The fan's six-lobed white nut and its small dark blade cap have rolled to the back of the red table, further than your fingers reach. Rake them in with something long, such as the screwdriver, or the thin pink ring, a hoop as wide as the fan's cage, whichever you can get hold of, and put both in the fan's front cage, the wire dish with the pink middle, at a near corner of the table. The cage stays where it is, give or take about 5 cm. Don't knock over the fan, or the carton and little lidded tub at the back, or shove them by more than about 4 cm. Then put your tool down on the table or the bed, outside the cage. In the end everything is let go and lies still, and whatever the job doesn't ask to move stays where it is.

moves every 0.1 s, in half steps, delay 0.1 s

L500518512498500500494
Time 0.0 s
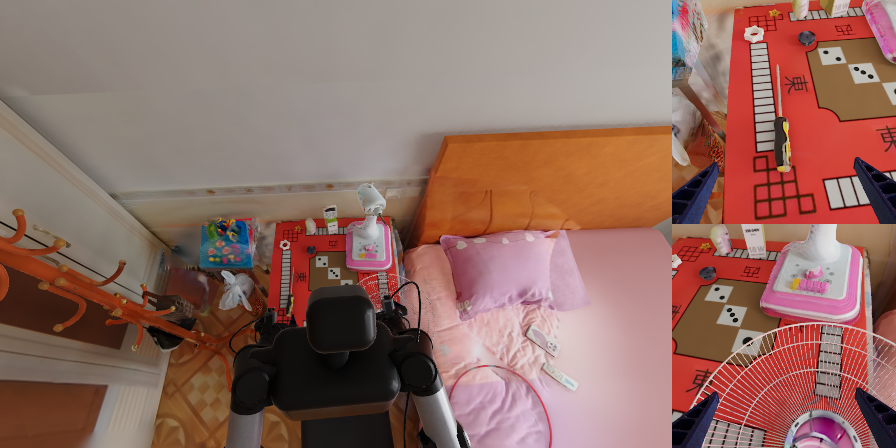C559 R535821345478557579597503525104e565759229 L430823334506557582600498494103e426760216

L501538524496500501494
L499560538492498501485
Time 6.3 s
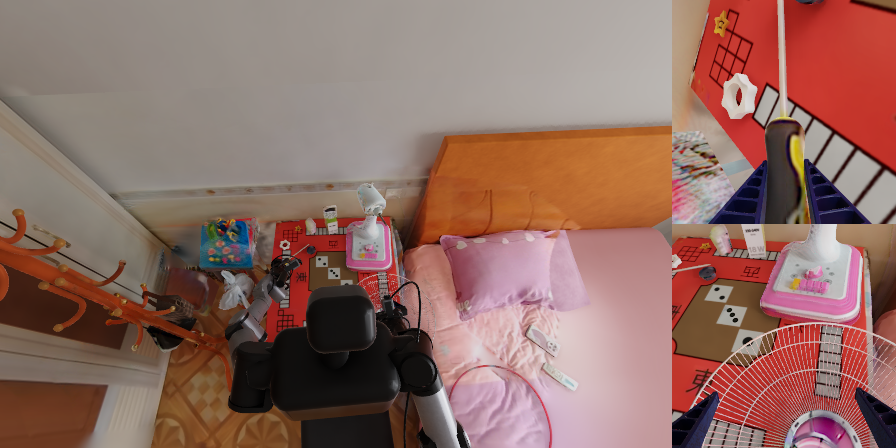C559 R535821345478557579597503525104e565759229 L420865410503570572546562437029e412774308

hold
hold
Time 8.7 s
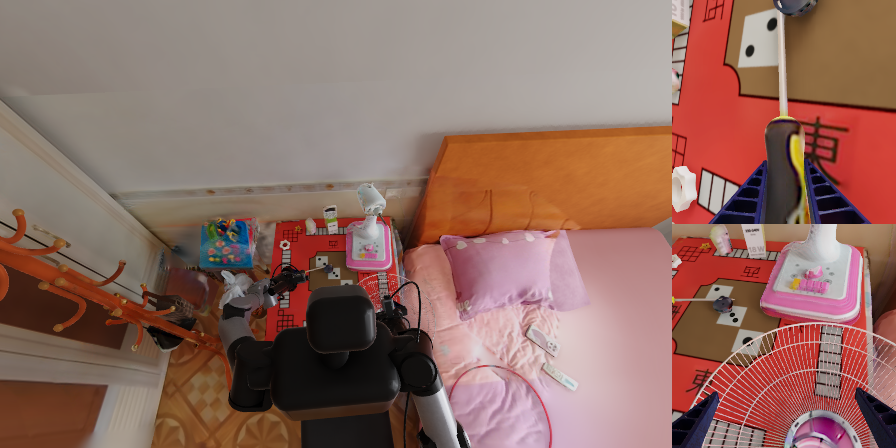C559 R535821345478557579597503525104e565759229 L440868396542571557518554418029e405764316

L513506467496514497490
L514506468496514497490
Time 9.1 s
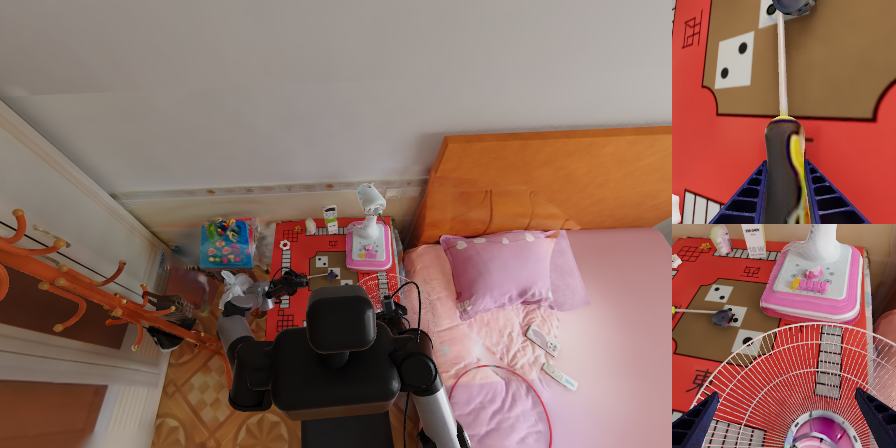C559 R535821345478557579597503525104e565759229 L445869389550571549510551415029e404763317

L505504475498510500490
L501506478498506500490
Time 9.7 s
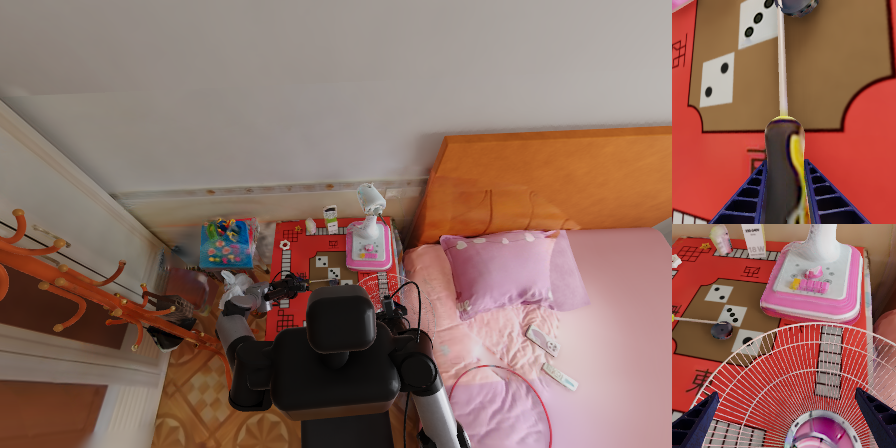C559 R535821345478557579597503525104e565759229 L446870385554571545506551414029e403763316

L499504496
L499504496
L499502496
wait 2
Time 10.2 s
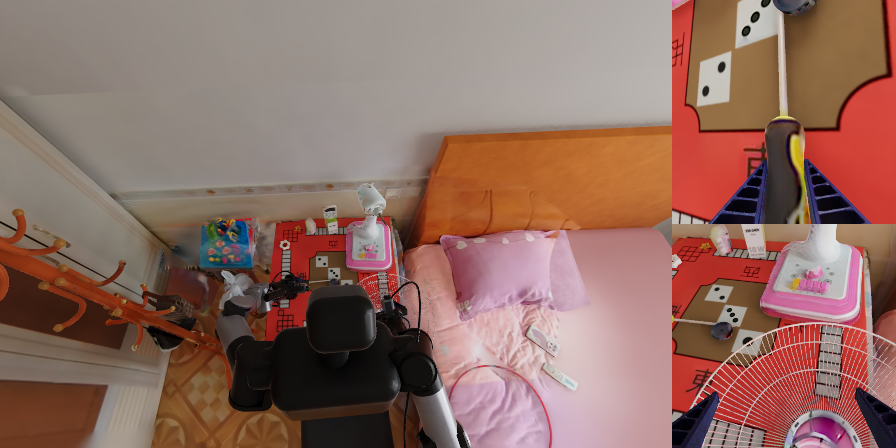C559 R535821345478557579597503525104e565759229 L446870385554571545506550414029e403763316

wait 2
L494488515498498502490
L490476531
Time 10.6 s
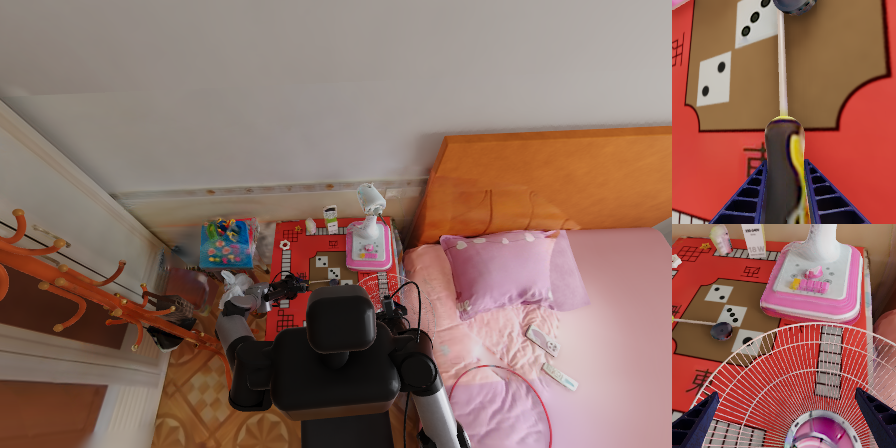C559 R535821345478557579597503525104e565759229 L446870385553572545507549413029e403761317

L468460540502488512490
L445456533501478522490
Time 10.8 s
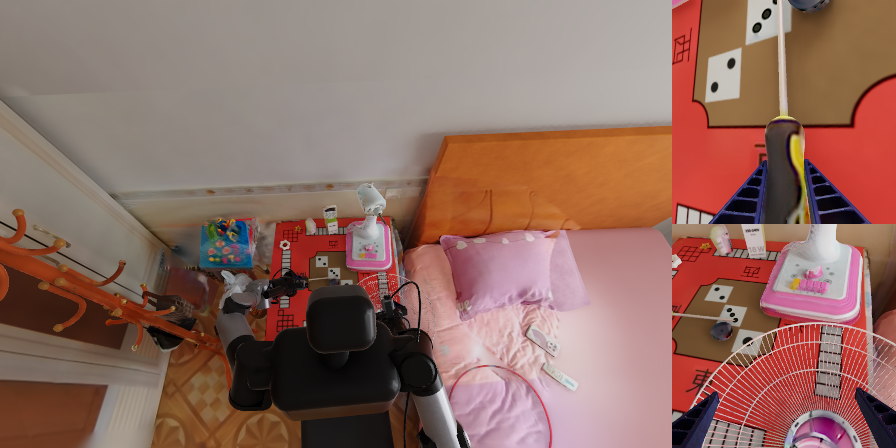C559 R535821345478557579597503525104e565759229 L441867389547574547507550414029e400758318

L442444528499470524490
L443436535498468526490
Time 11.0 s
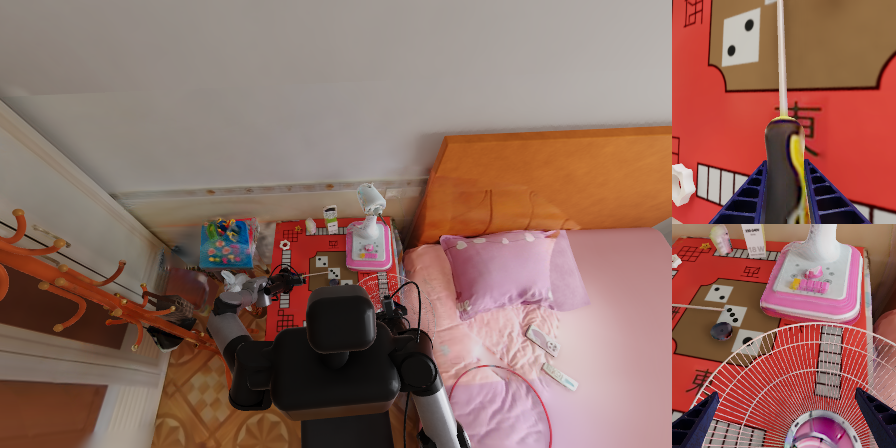C559 R535821345478557579597503525104e565759229 L434861392534579551512550415029e395753317

L439438534498468526490
L436440538500468526490
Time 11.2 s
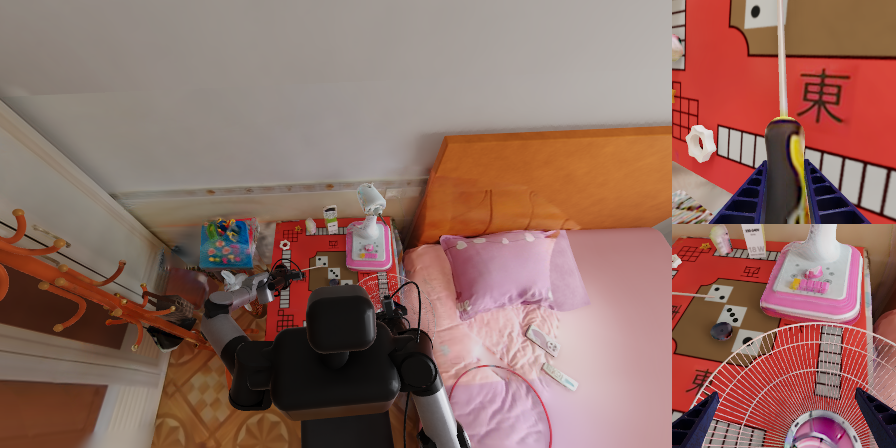C559 R535821345478557579597503525104e565759229 L426856395518582554518551416029e392750317

L436442542502468527490
L434444543500468528490
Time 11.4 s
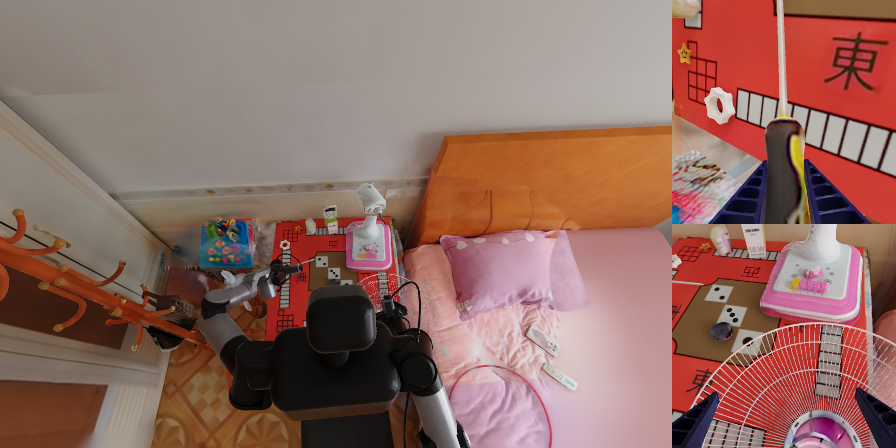C559 R535821345478557579597503525104e565759229 L418850399503583555523553418029e392747319

L431448545500468530490
L431450549500468530490
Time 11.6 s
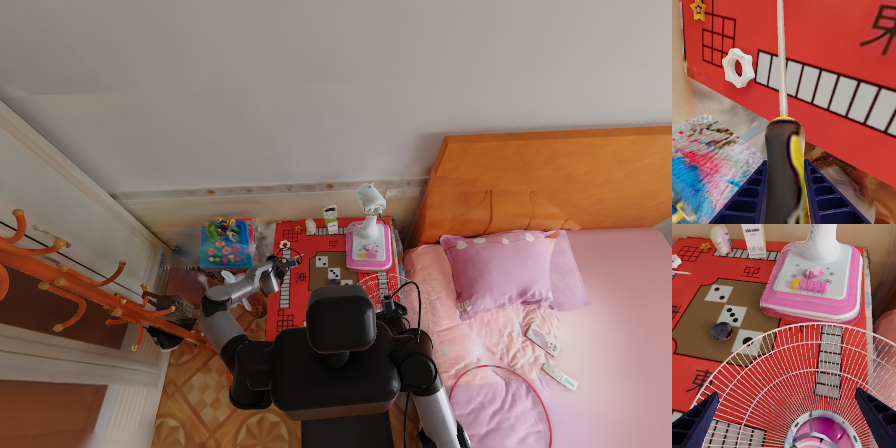C559 R535821345478557579597503525104e565759229 L411845403487583554526555421029e395746322

L436462544500470526490
L444466541501474522490
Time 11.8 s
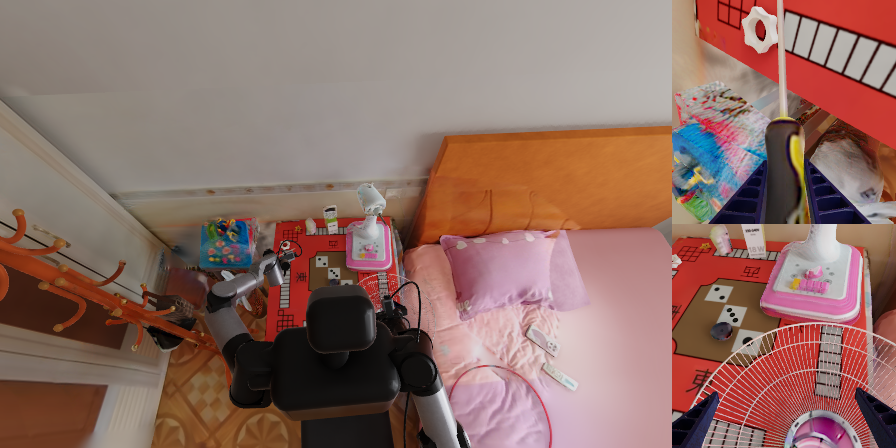C559 R535821345478557579597503525104e565759229 L404841408473581551529558424029e400746326

L458492527500484512490
L469510522501494504490
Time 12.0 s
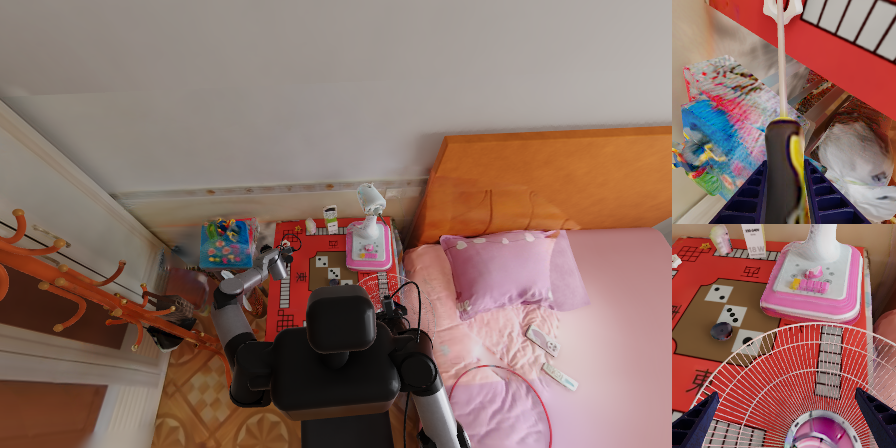C559 R535821345478557579597503525104e565759229 L399840411465580550531560426029e404747328

L481512509
L492504501
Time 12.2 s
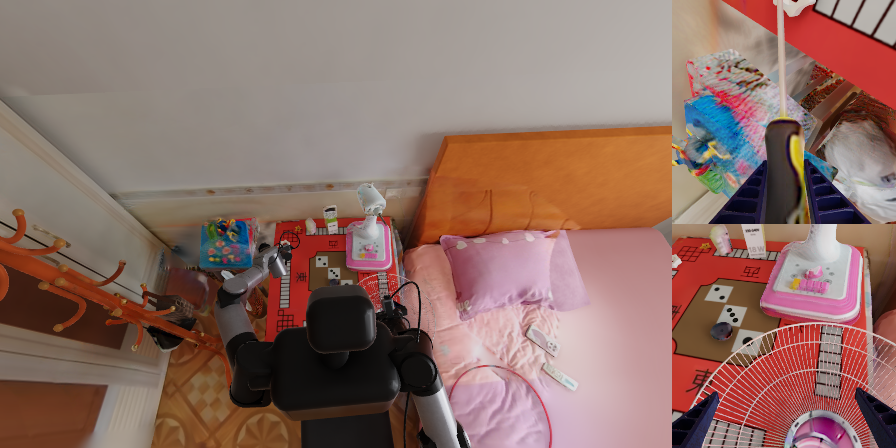C559 R535821345478557579597503525104e565759229 L397841412464579549531560426029e405748328

hold
hold
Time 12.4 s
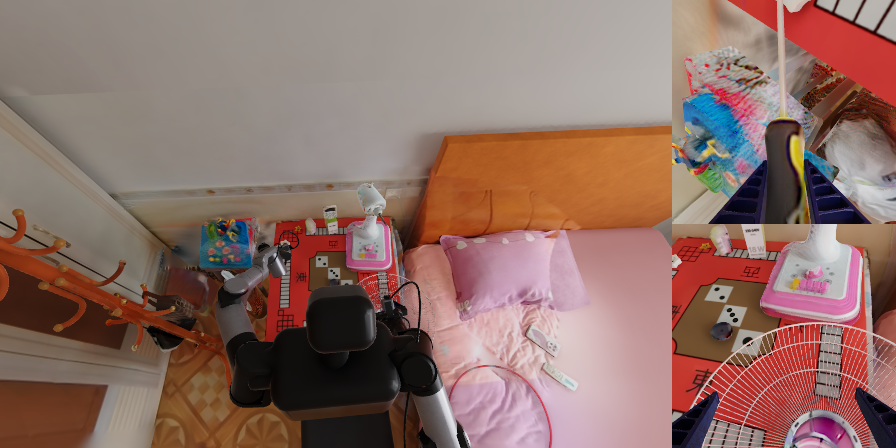C559 R535821345478557579597503525104e565759229 L397841412464579549531560426029e406748328

hold
L504514503
L507526505
L505530505
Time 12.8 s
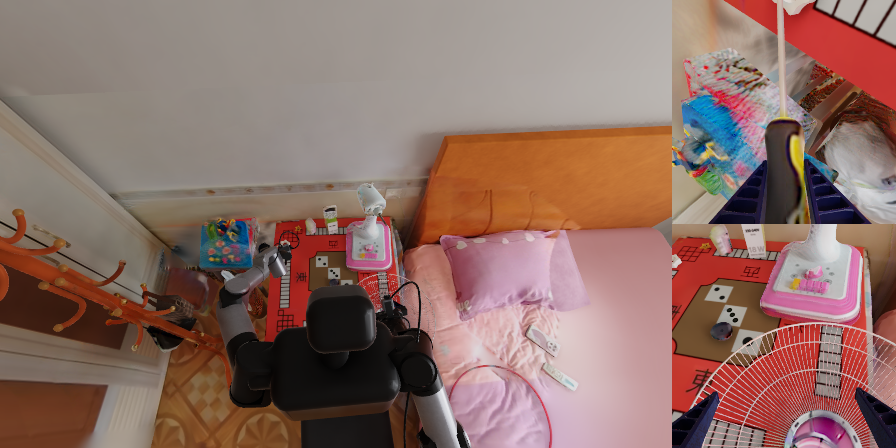C559 R535821345478557579597503525104e565759229 L398844412465580549531560426029e408750328

L499526506
L500514500
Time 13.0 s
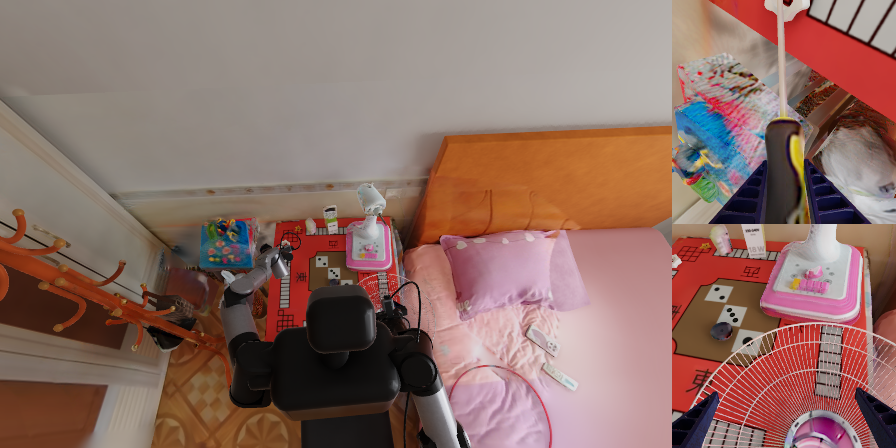C559 R535821345478557579597503525104e565759229 L398847413465579549531560426029e410752328

L501504492500496500490
L510500483498494498490
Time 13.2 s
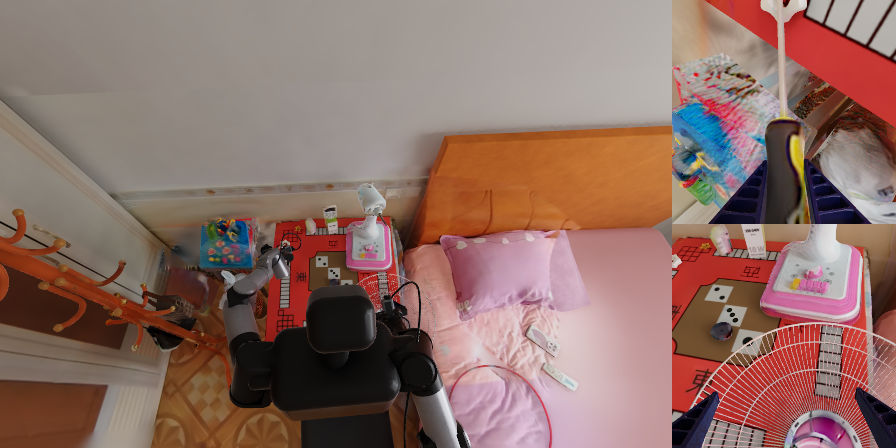C559 R535821345478557579597503525104e565759229 L399847412464579549532560426029e411752328

L515500476497494495490
L525500463497490492490
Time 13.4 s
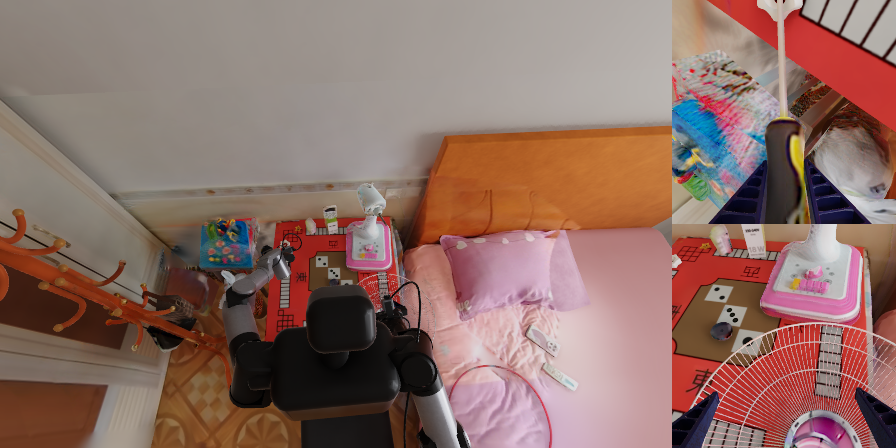C559 R535821345478557579597503525104e565759229 L400847410464581547534558426029e410752328

L533500450495486491490
L547502438493484489490
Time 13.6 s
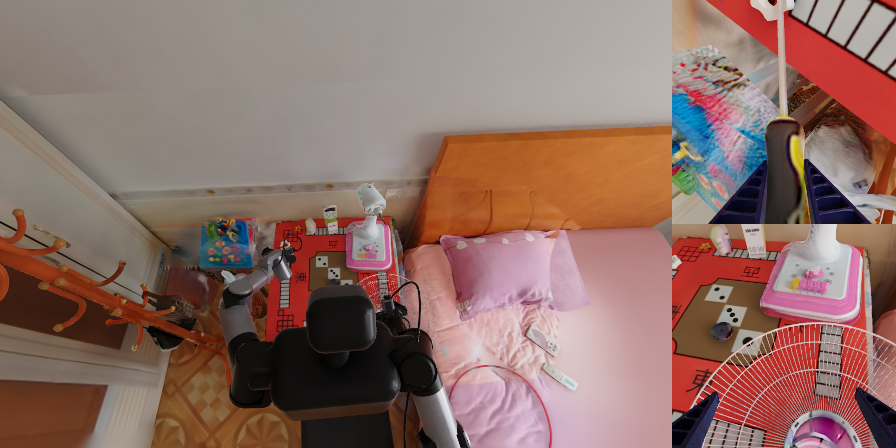C559 R535821345478557579597503525104e565759229 L403847405464582544541556428029e407751327

L554502429492482485490
L555502423492480485490
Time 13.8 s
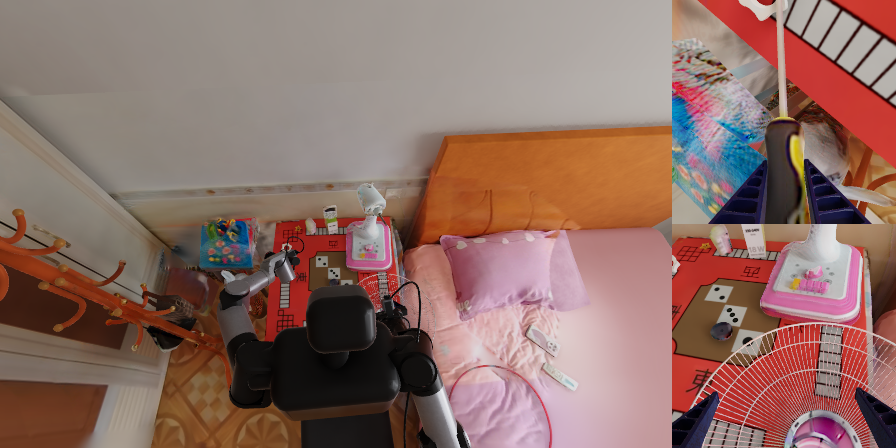C559 R535821345478557579597503525104e565759229 L408847397465585539549552430029e405751326

L557500421492480485490
L559500419492480485490
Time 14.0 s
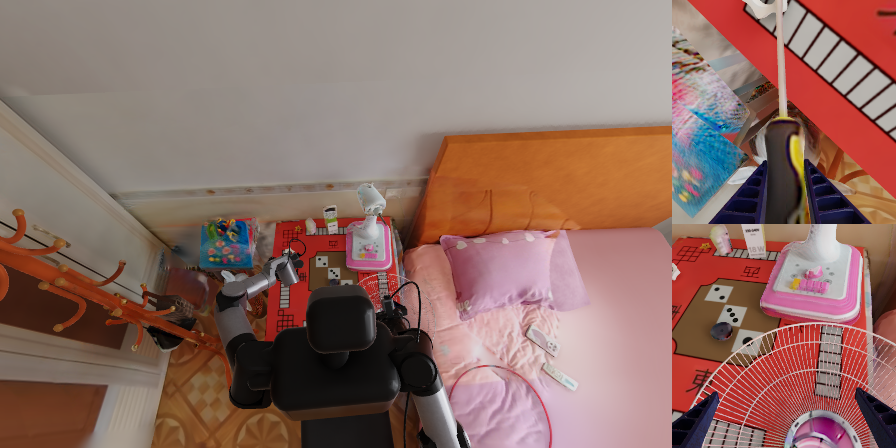C559 R535821345478557579597503525104e565759229 L414847389467588534557547433029e403751325

L557500419492478485490
L557502419492478483490
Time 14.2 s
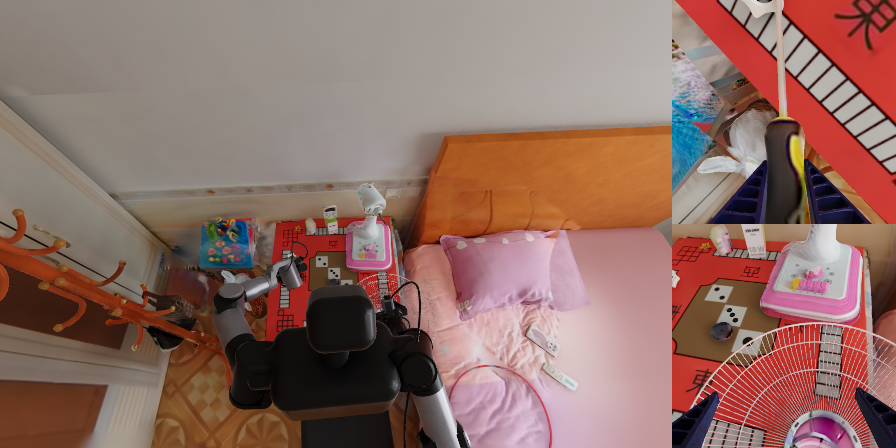C559 R535821345478557579597503525104e565759229 L420847381469591529565542437029e402752324

L557502419492478483490
L555500419492480485490
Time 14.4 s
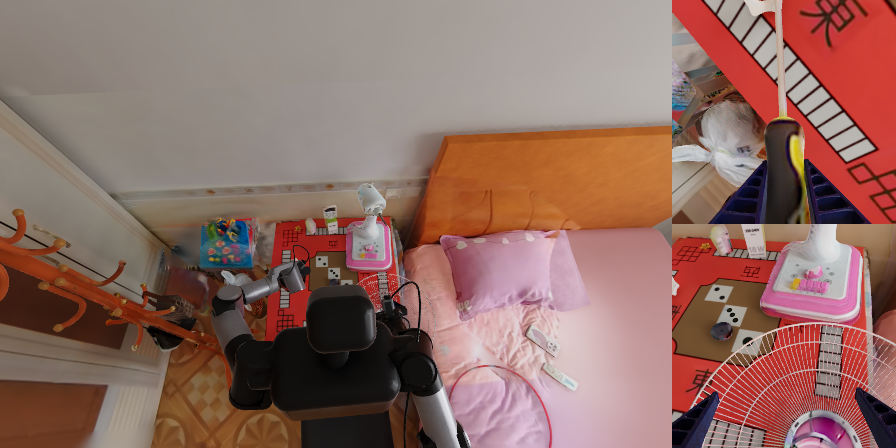C559 R535821345478557579597503525104e565759229 L426847372472593524573536443029e401753322

L557500419492480485490
L557500419494478483490
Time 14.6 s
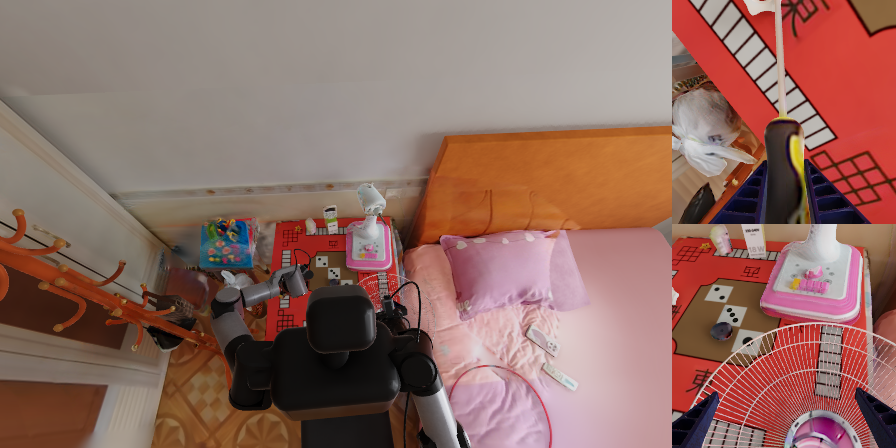C559 R535821345478557579597503525104e565759229 L430847366475595520578532446029e400755321

L557500419494478483490
L555500421494480483490
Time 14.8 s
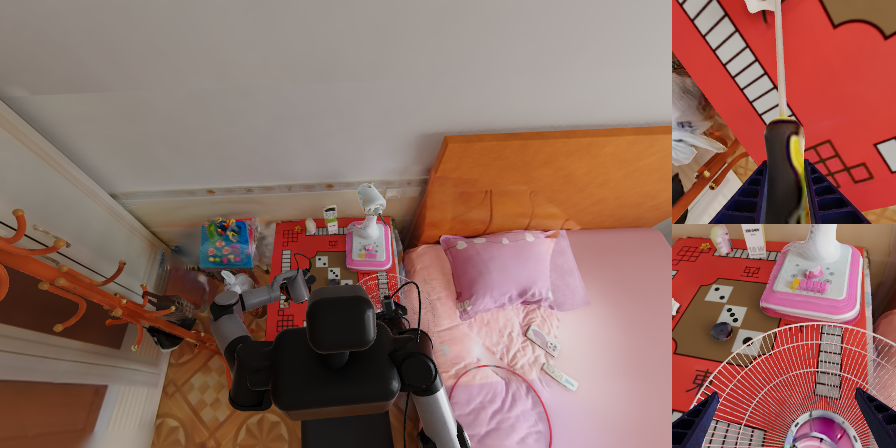C559 R535821345478557579597503525104e565759229 L437847355480597516586525455029e399757318

L555500425494480485490
L547500434494484487490
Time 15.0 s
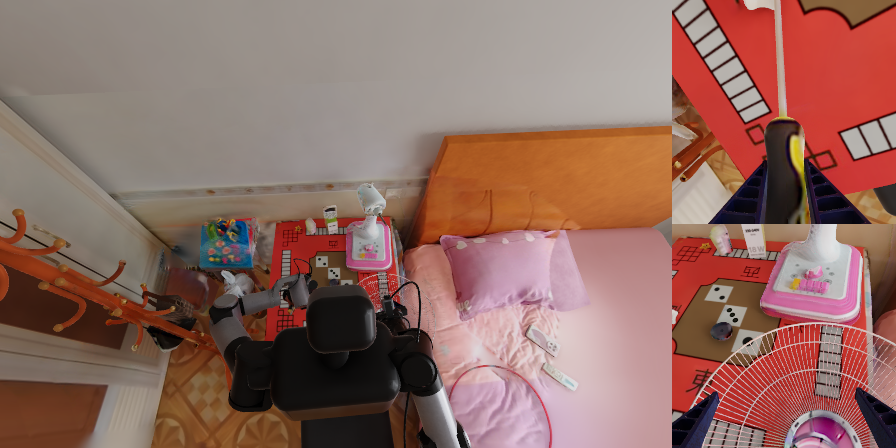C559 R535821345478557579597503525104e565759229 L443847348484598512590519462029e399760316

L544500443496486487490
L532500456497488490490
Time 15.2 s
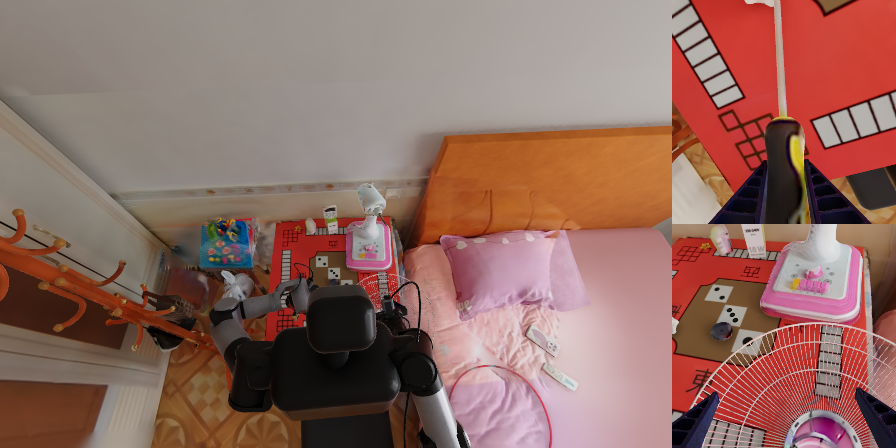C559 R535821345478557579597503525104e565759229 L447847342488599510593515467029e398762314

L525500465497492492490
L513500482
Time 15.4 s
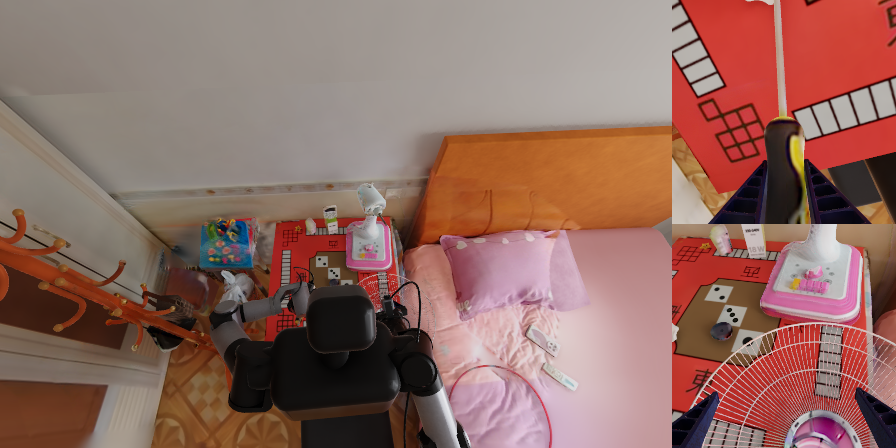C559 R535821345478557579597503525104e565759229 L450847338491599509595511470029e398763312

L505500493
hold
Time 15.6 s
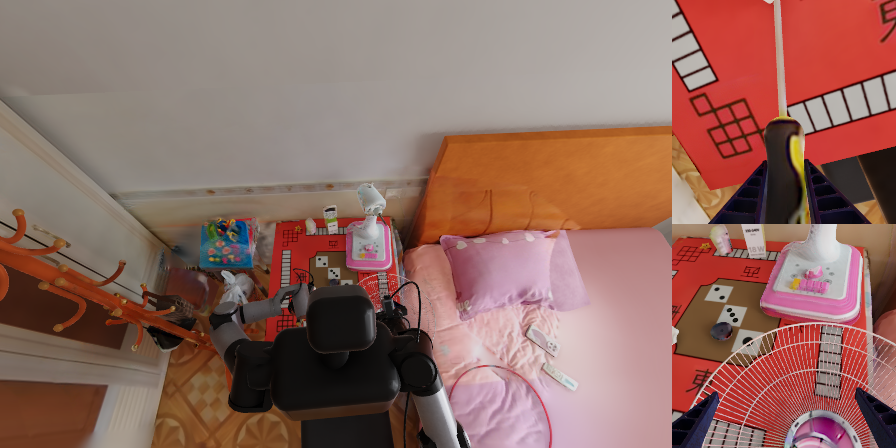C559 R535821345478557579597503525104e565759229 L450847338491599509595511470029e398763312

hold
L499478496
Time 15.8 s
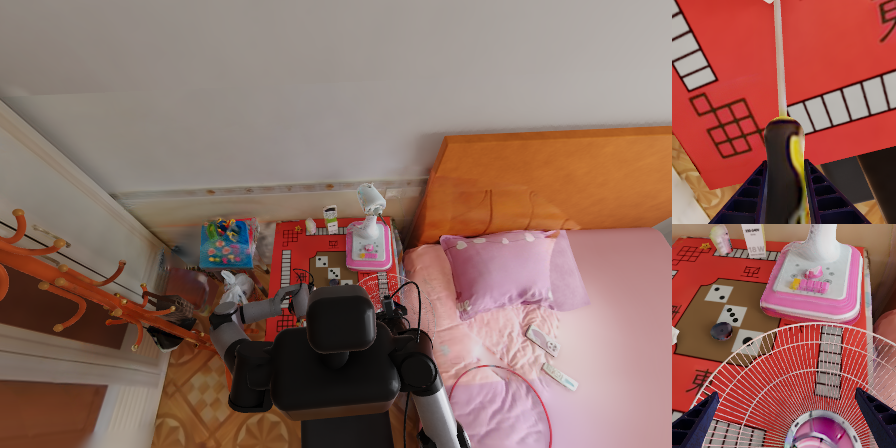C559 R535821345478557579597503525104e565759229 L450847338491599509595511470029e398763312

L495458491
L486482500513496496490
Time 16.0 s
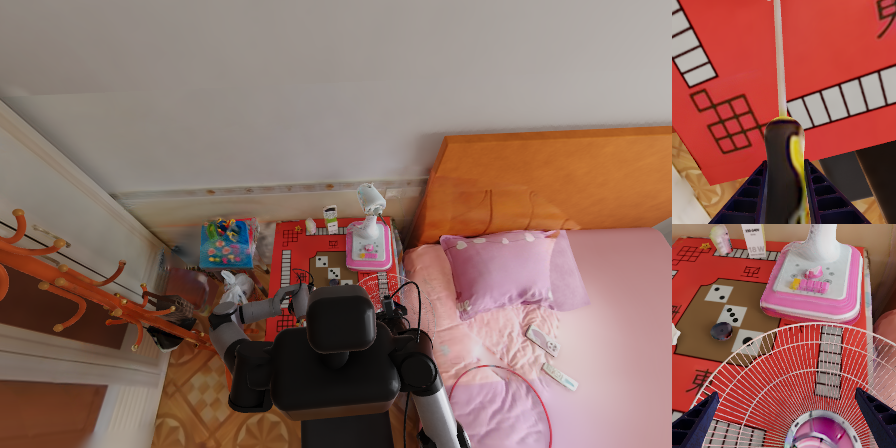C559 R535821345478557579597503525104e565759229 L449843336491599508595511470029e396762311

L483512508525494491490
L472546498534490490490
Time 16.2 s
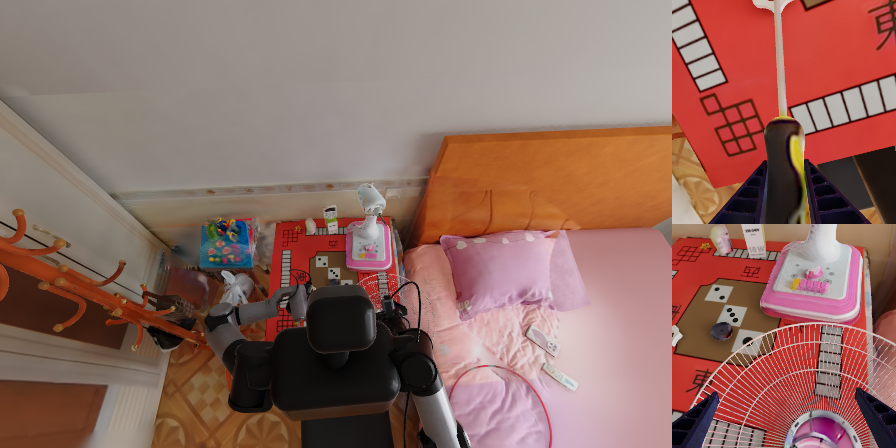C559 R535821345478557579597503525104e565759229 L447844338494598518596511474029e393762307

L471564502542488486490
L467574491540488485490
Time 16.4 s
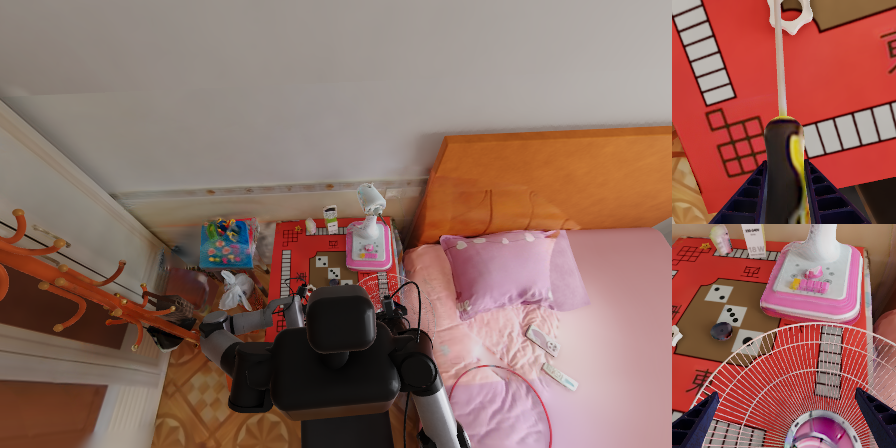C559 R535821345478557579597503525104e565759229 L445850341498593536598509481029e388764298

L465574493540488485490
L465572493540486487490
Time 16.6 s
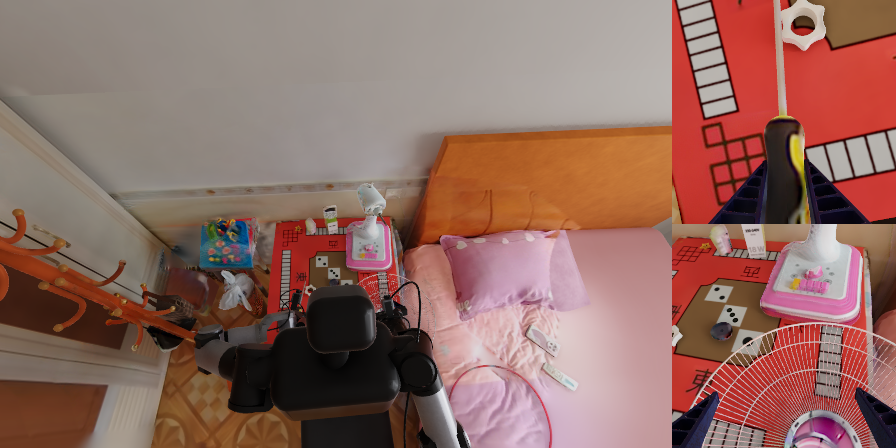C559 R535821345478557579597503525104e565759229 L442856342502586551599506486029e386767288

L463572493538486489490
L475560491528490490490
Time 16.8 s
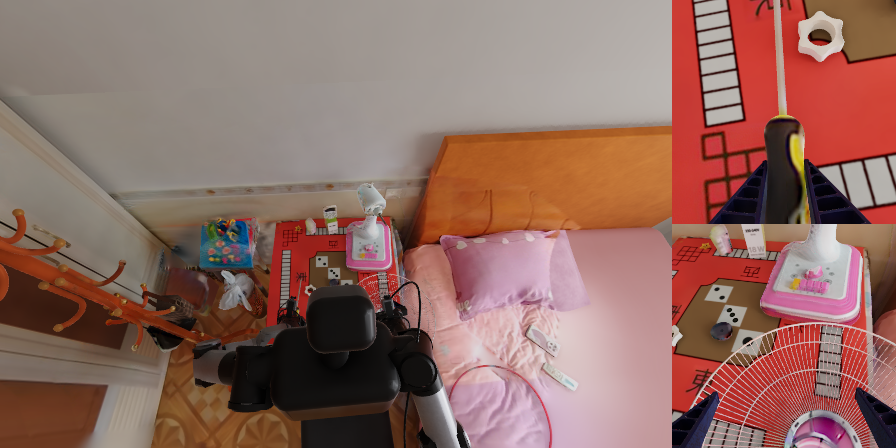C559 R535821345478557579597503525104e565759229 L439863343504576565600502492029e387770278

L475548491519494495490
L486536498508496499490
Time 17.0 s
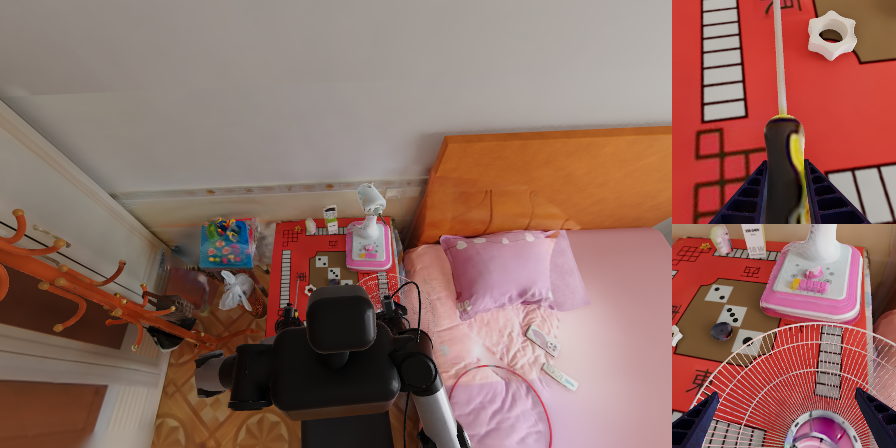C559 R535821345478557579597503525104e565759229 L437867342504570571600499494029e389773273

L488534496
L495526503
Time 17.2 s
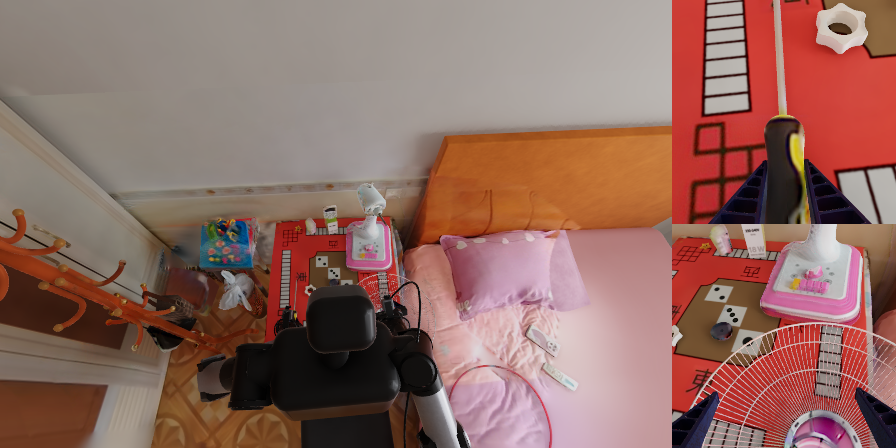C559 R535821345478557579597503525104e565759229 L436871341503571570600500496029e391774271

L495528503
L498516502502500500518
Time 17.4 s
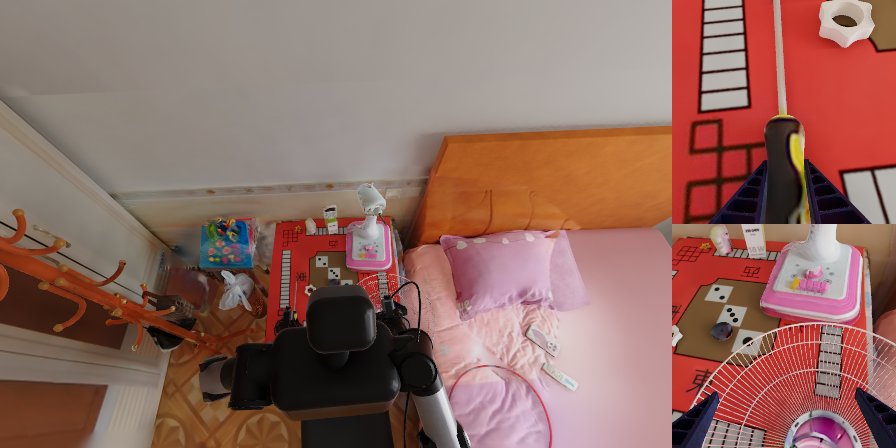C559 R535821345478557579597503525104e565759229 L436873342503571570600500496029e392775271

L498506500500500500518
L498502500500500500515
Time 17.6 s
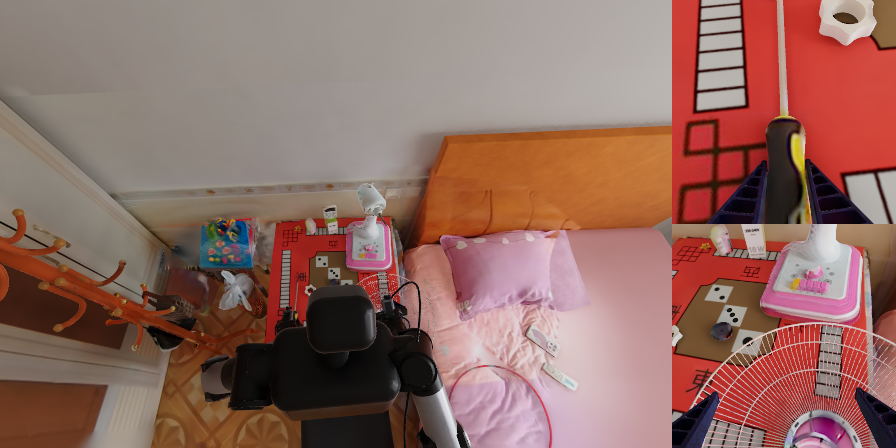C559 R535821345478557579597503525104e565759229 L436874342503571571600500496043e393776271

L498500500
hold
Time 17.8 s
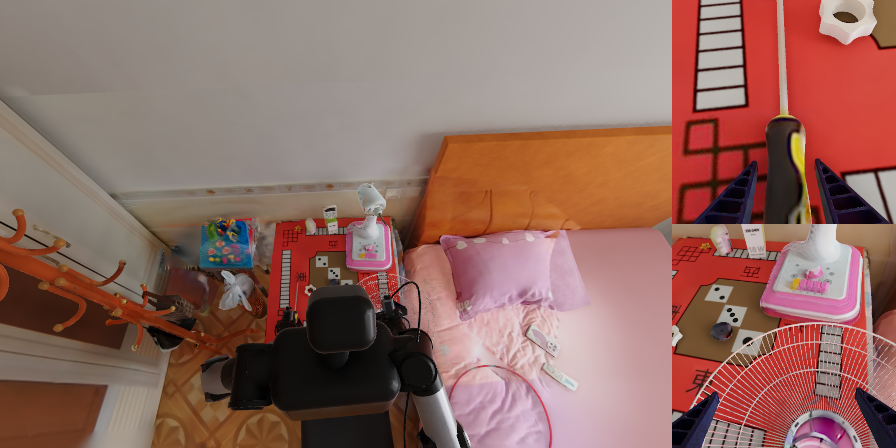C559 R535821345478557579597503525104e565759229 L436874342503570571600500495045e393776271

hold
hold
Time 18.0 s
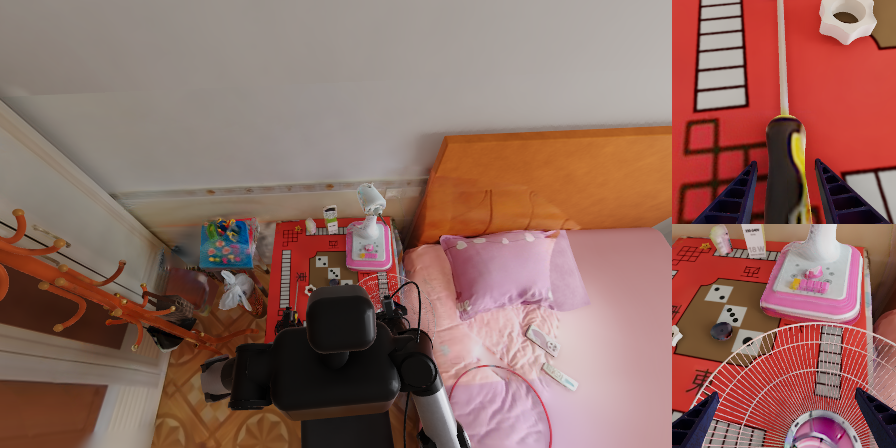C559 R535821345478557579597503525104e565760230 L436874342503570571600500496045e393776271

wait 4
R482514514496492497500
R466528528493486495500
R441540546491478493490
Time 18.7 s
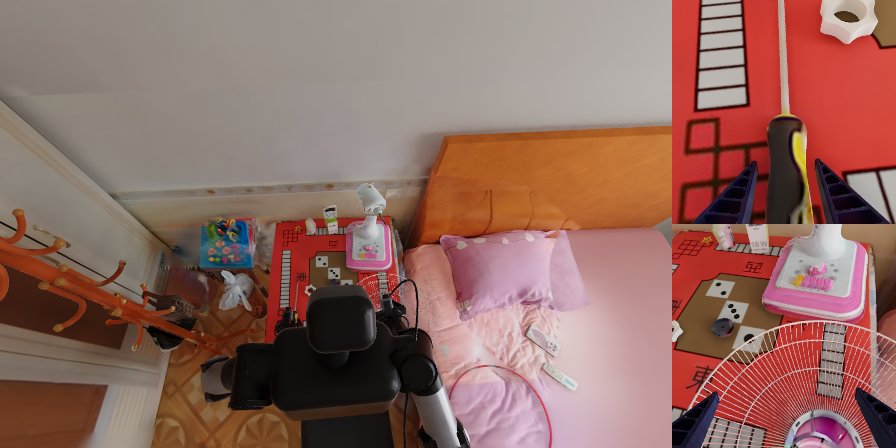C559 R532824348476560576596502529104e566764235 L436874342503570571600500496045e393776271

R428552557489472490490
R421556564489468492487
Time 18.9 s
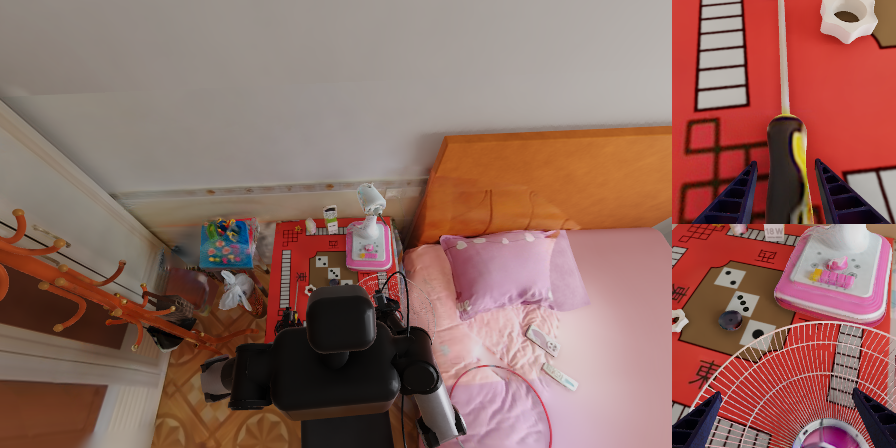C559 R525829353471564571592500539095e568772245 L436874342503570571600500496045e393776271

R421560564487468490492e514562637
R423560564487468488489
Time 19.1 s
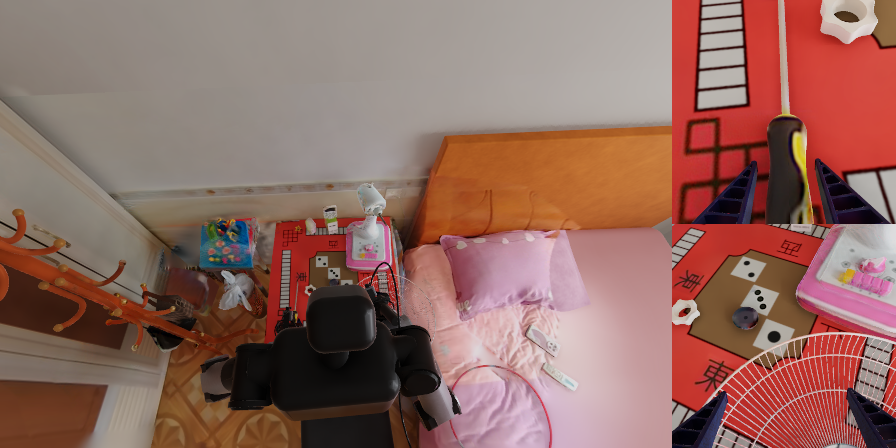C559 R517836360465569563587499549088e569779258 L436874342503570571600500496045e393776271

R421560564485466490493
R423562564485468488489
